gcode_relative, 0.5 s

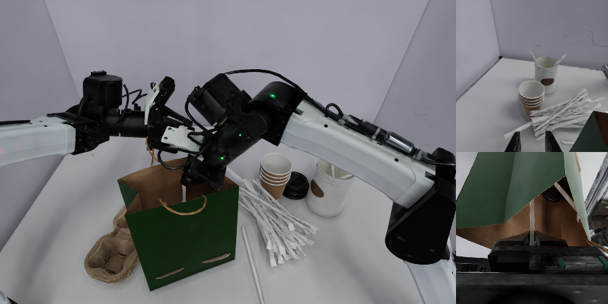R 245 90 257, 11 59 -80, -99 12 -5, 5. L 375 102 289, 23 -95 -21, -97 -24 0, 22. Camera -149 14 676, 75 -1 -66, 2 -100 3

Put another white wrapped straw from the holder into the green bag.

T1 G91 G1 X-0.1 Y0.1 Z-0.6 A0.0 B0.0 C0.0 S2.9
T2 G91 G1 X0.0 Y0.0 Z0.0 A0.0 B0.0 C0.0 S22.4
